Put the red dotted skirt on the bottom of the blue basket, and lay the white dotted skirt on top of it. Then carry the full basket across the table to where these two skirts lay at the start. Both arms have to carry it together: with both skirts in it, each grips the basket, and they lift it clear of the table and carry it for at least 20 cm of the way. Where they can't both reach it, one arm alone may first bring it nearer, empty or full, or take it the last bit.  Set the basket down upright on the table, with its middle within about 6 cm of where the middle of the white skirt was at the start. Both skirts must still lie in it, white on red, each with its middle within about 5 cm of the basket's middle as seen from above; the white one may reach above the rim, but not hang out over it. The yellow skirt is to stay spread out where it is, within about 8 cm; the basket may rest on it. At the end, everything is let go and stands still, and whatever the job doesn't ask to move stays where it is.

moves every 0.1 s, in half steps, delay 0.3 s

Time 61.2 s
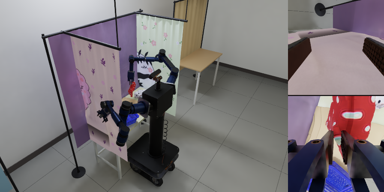C533 R456839832490599506599511490010 L390843670455582536434443549075

R473492263509404528490
R498494279508414527490
R517498313507426522490
R525500359506444518490
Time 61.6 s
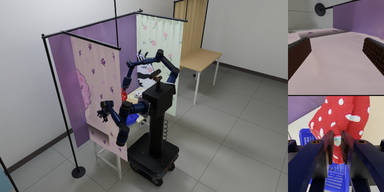C533 R439836785466594496574530560010 L390843670455582536434443549075

R520502418503468510490
R510500470501490504490
R501500494
hold
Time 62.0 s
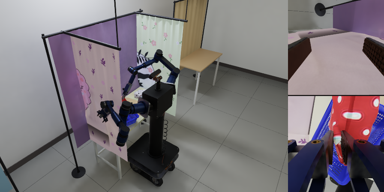C533 R442836749458588481532535588010 L390843670455582536434443549075

hold
hold
hold
hold
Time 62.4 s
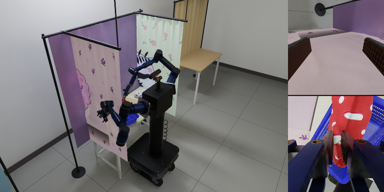C533 R443836747457588480529535589010 L390843670455582536434443549075

hold
hold
hold
hold
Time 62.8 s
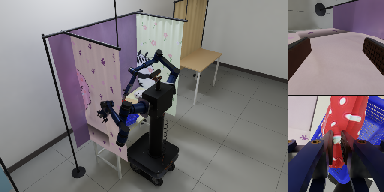C533 R443836747457588480529535589010 L390843670455582536434443549075

hold
hold
hold
hold
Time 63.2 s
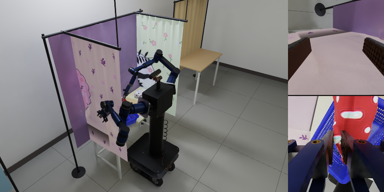C533 R443836747457588480529535589010 L390843670455582536434443549075

hold
hold
hold
hold
